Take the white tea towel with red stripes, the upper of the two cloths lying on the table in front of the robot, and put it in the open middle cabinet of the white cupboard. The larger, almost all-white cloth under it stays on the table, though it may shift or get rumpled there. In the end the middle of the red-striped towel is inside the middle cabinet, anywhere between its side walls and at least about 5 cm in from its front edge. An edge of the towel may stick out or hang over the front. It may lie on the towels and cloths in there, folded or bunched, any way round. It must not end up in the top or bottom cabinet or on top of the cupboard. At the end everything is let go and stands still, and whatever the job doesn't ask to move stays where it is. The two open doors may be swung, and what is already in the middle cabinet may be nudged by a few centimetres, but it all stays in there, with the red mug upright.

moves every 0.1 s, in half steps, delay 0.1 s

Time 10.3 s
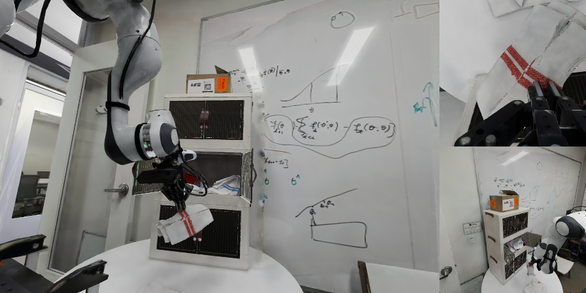C491 R468533419522589539406510532010e426391339

R484350531529440475490
R486360525527446478490
R484386518522458484490
R483406515520466487490
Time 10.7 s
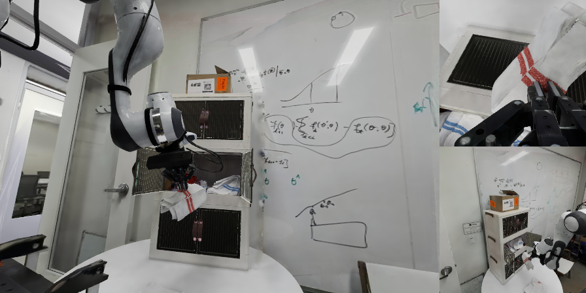C491 R468514423519581555402521502009e427385330

R483432515515478494490
R482450514512486497490
R482462514510492500490
R482466514512494501490
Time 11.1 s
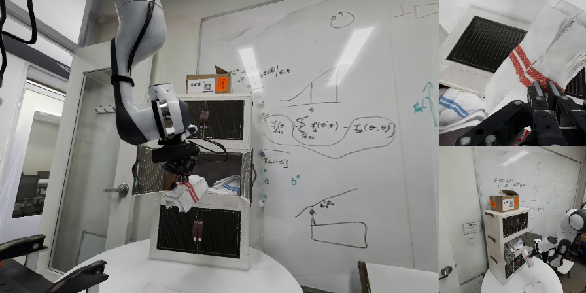C491 R468510424518580558403524496009e428383326

R483466512512494501490
R486466512512494501490
R488472509507496500490
R493480502
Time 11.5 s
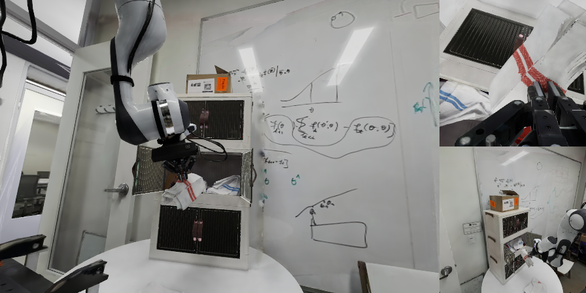C491 R467507425516577561403524494009e427383325

R496486499
R497494498
R498500496
R496504495
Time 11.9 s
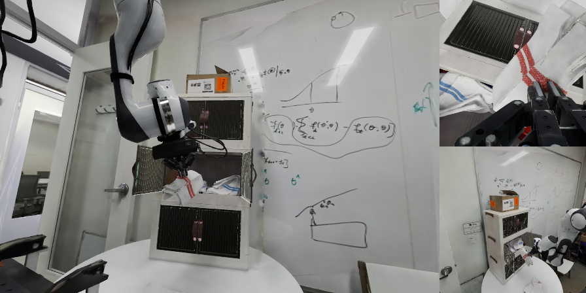C491 R466505426516577562403525494009e427383324

R496506495
R498504496
hold
hold
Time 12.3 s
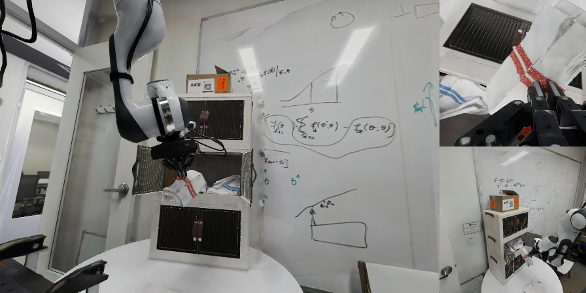C491 R466506425516577562403524494009e427383324

hold
hold
hold
hold
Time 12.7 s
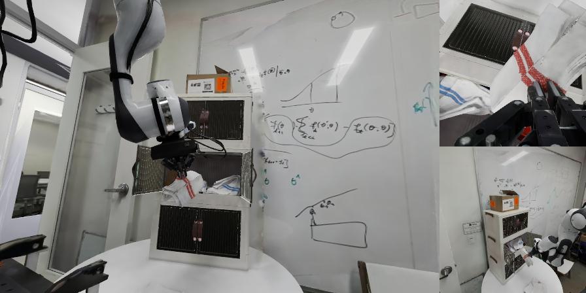C491 R466506425516577562403524494009e427383324

hold
hold
hold
hold
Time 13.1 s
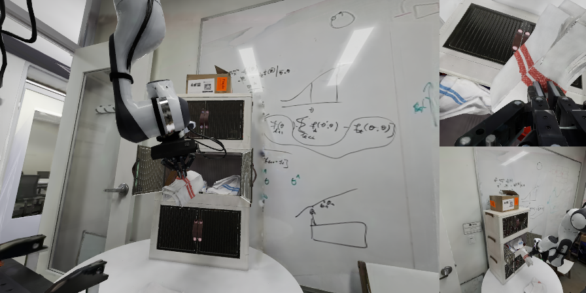C491 R466506425516577562403524495009e427383324

hold
hold
hold
hold
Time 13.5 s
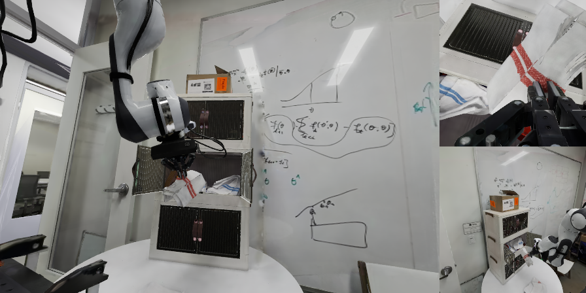C491 R466506425516577562403524495009e427383324

hold
hold
hold
hold
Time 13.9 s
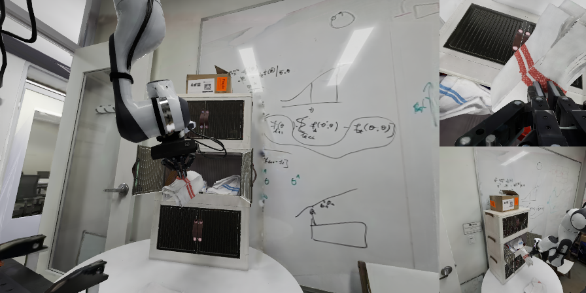C491 R466506425516577562403524495009e427383324

hold
hold
hold
hold
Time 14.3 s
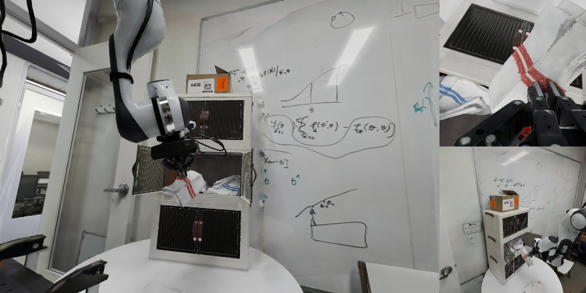C491 R466506425516577562403524495009e427383324

hold
hold
hold
hold
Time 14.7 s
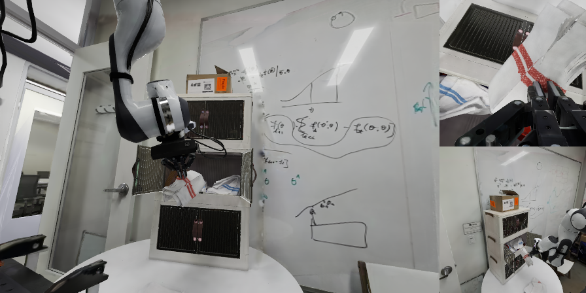C491 R466506425516577562403524495009e427383324

hold
hold
hold
hold
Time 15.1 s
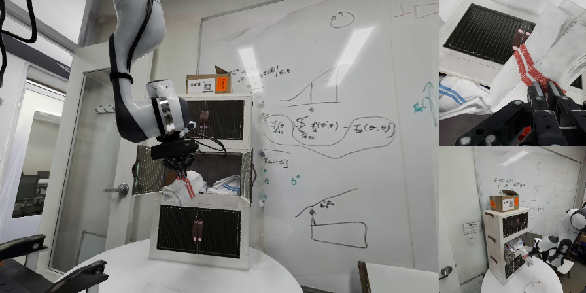C491 R466506425516577562403524495009e427383324

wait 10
R510492520503500500490
R520482540504500498490
R536466578509498494490
R547456609512498494490
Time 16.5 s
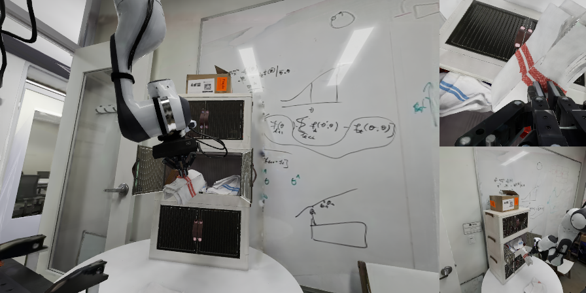C491 R468502429517575564403526495009e428383325

R558458632513496493490
R565464643513496493490
R559480646513498493490
R552494646514498495490
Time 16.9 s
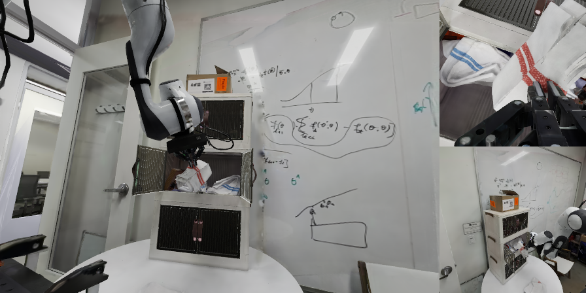C491 R474493444519569570405530496009e430386329

R538516645515498497490
R531528644517500498490
R524542637517498498490
R517548629518496496490
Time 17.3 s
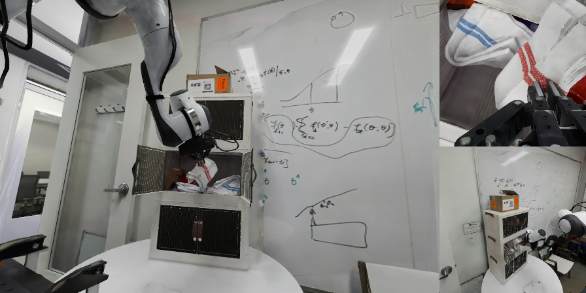C491 R480492465522563575405532500009e433394340

R518554615518494493490
R521558604516494492490
R520560596515494494490e527600573
R519560590512496494490e530598563
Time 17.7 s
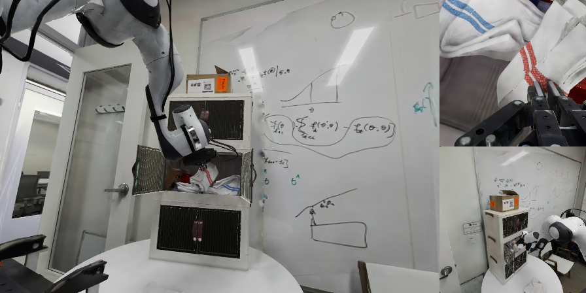C491 R481497477522558579406534502009e434404350

R517556576511496496490
R514552564510496497490
R515542547507496498490
R514534534506496499490
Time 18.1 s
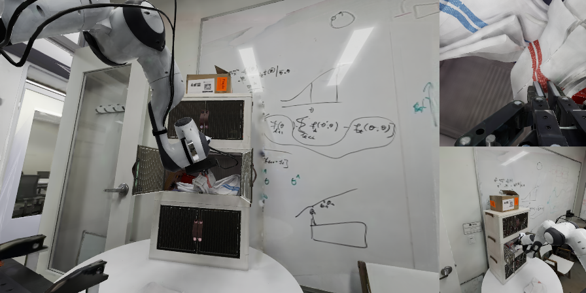C491 R482503486523555580406535503009e435413357

R512526524
R511522516
R507518510
R506516509
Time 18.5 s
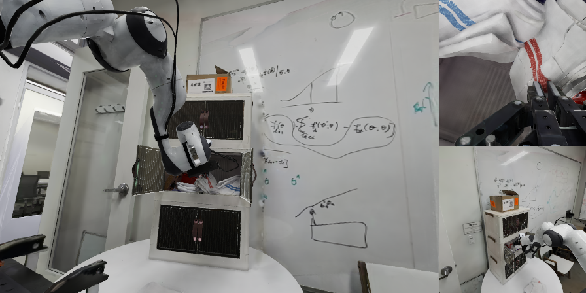C491 R484505489523554581407536503009e437417359

R502516507
R502516507
R502516507
R502512504
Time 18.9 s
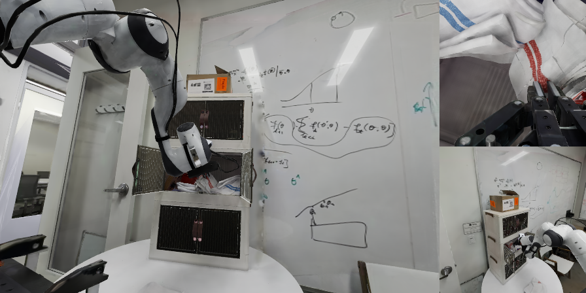C491 R484506490522553581406535503009e438418359

R500506503
hold
hold
hold
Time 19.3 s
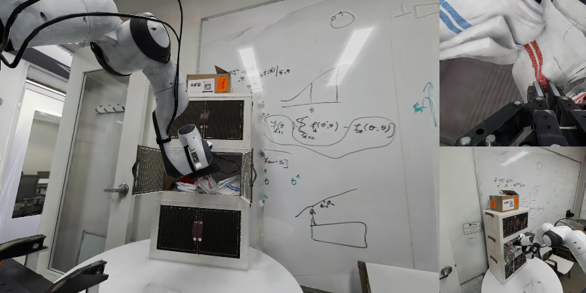C491 R484507490522553582406535502009e439420360

hold
hold
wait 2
R500500497498500499524
R500500497500500500524
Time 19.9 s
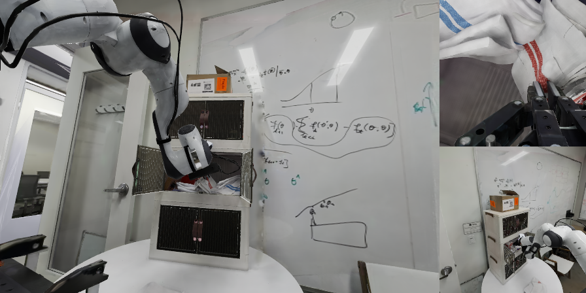C491 R484507490522553582407536502009e439420360

R500500497500500500523
R500500497500500500515
R498500499500500500507
R497502498
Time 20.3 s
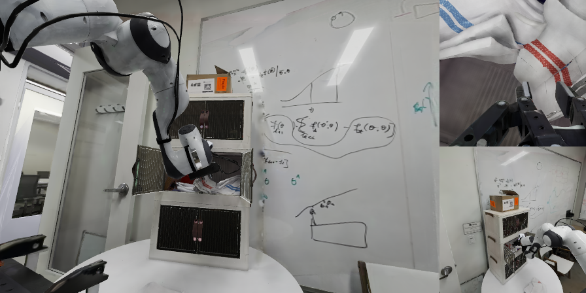C491 R485507490522552582407536502033e439420360

R496502499
R496502499
R496502499
R496502499
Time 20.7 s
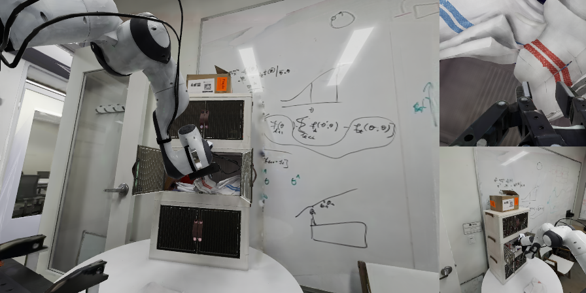C491 R484507490522552582407536502033e439419359

R497502498
R497502498
R495492481497500500500
R491484463494500501500
R486466429490500503500
R482450398486500505500
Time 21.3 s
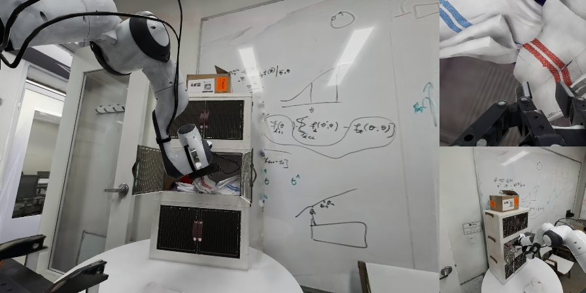C491 R483506488521553582407536500033e438416358

R480438371484502505500
R482434355482504507500
R482440333478506509500
R480452319476508509500e489370360
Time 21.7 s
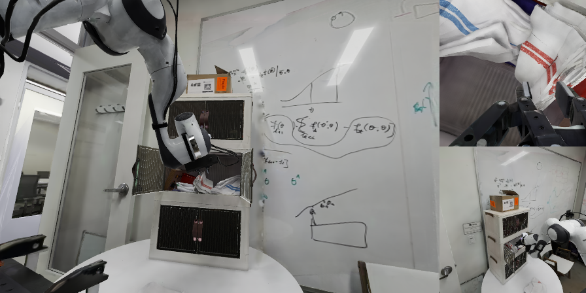C491 R480499473519558579407535496033e437404348

R482464323476508509500
R480470336477506507500
R485476368480506503500
R492480398483508502500
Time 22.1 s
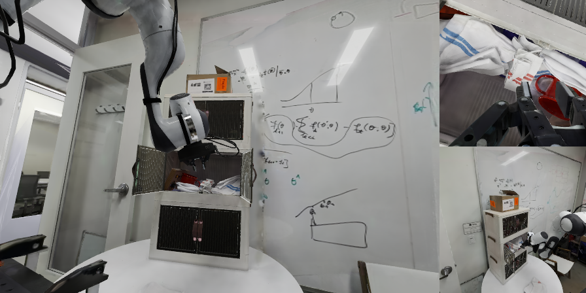C491 R477496451516566573405531493033e437391334

R499484436489508501500
R501486466494508501500
R509488484496508499500
R512490491497508500500
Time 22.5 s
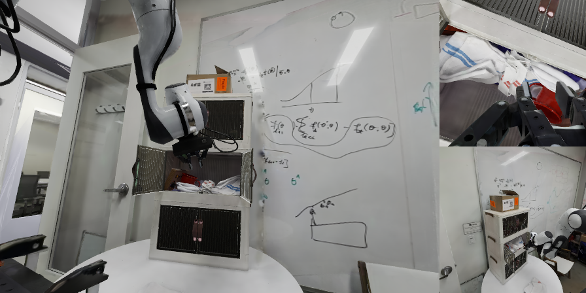C491 R475496443516569571405530492033e436387327

R514488495497508500500
R515488497498508499500
R514486498498506499500
R511488499
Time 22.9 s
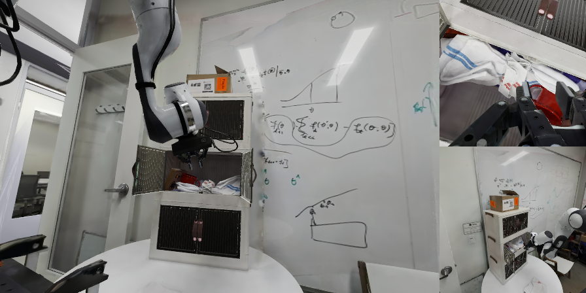C491 R476495443517570570405531493033e435386326

R506494499
R503498500
hold
R499504502
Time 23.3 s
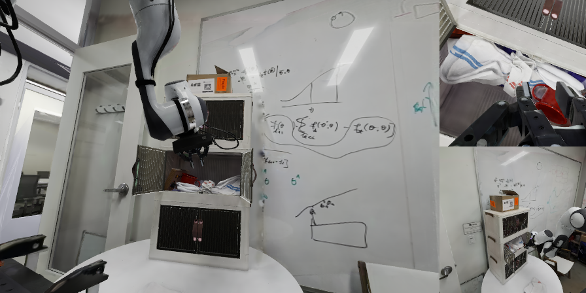C491 R477494443519570569405531495033e435386325

R499504502
R499504502
hold
hold
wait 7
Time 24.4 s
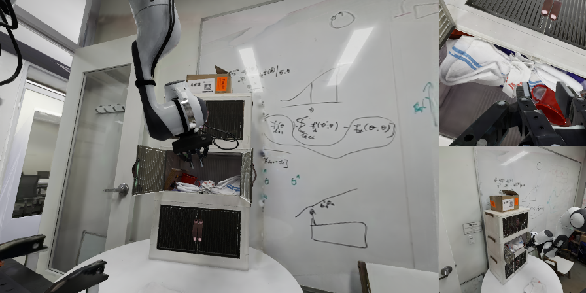C491 R477494442518570569405531494033e435386325

hold
hold
hold
hold
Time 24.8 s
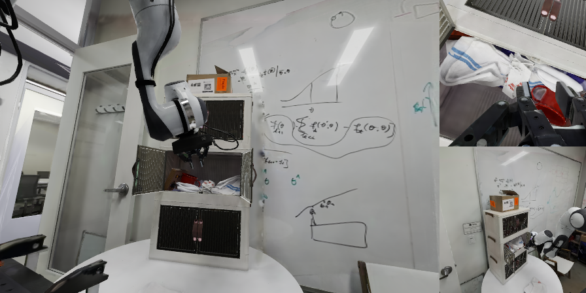C491 R477494442518570569405530494033e435386325

hold
hold
hold
hold
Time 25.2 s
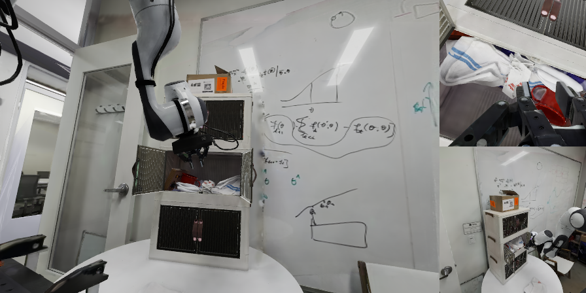C491 R477494442518570569405530494033e435386325

done
